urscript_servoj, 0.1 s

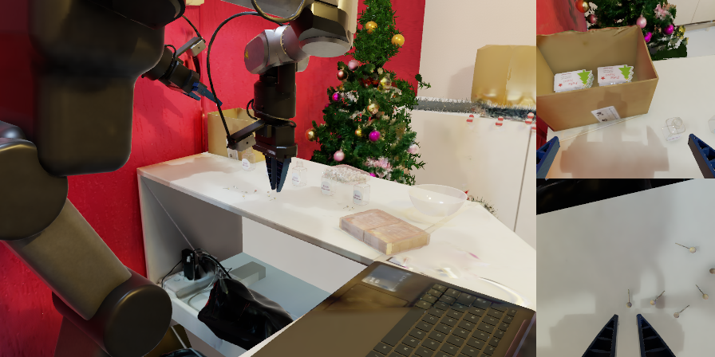R joints -76 -41 83 -89 104 -71 -9, 378 -88 34, 1 0 -100, 22 98 0, 15. L joints -5 10 5 -137 -163 -79 -88, 441 214 184, 81 -13 -58, -16 -99 0, 101. Camera -386 -770 383, 70 65 -31, 68 -73 0
servoj([-1.3344, -0.7194, 1.4428, -1.5470, 1.8161, -1.2410, -0.1566]) # right
rq_move(218) # right
servoj([-0.0930, 0.1777, 0.0851, -2.3851, -2.8503, -1.3860, -1.5370]) # left
rq_move(0) # left

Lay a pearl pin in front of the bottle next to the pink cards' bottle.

servoj([-1.3320, -0.7056, 1.4489, -1.5398, 1.8233, -1.2406, -0.1465]) # right
rq_move(217) # right
